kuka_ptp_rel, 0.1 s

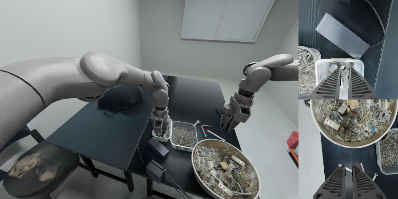R joints 45 -66 -109 -76 -18 58 63, 499 -401 137, 0 0 -100, 35 94 1, 21. L joints -43 -6 134 -48 9 -45 -38, 540 -44 42, 8 -4 -100, 22 97 -2, 22. Base. Camera 52 23 669, 81 0 -59, 0 -100 0

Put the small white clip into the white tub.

R: GRIP(21.6)
L: GRIP(23.6)
